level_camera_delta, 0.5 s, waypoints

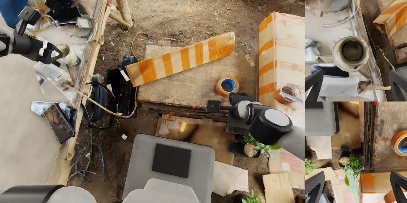R 231 626 100, 1 100 1, 18 -1 98, 89. L -412 488 323, 18 91 38, 90 0 -44, 89. Camera 919, -9 96 25, 100 10 0

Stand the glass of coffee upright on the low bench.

L503579528501499500500
